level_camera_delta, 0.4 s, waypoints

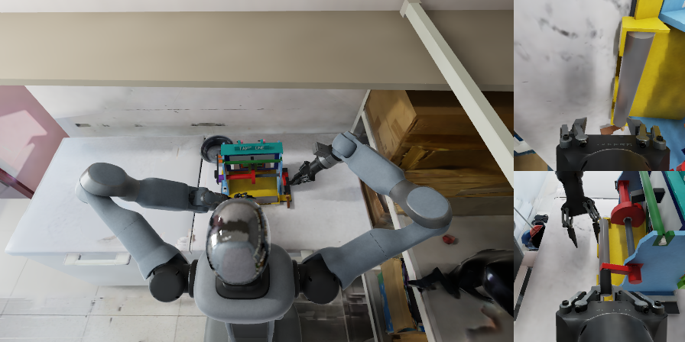R 150 993 612, -57 82 -3, -5 0 100, 18. L -18 1106 556, 70 67 25, -5 -31 95, 65. Camera 1177, -1 83 56, 100 1 0

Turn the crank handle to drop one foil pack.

R498464533501500500482 L500500500500500500501
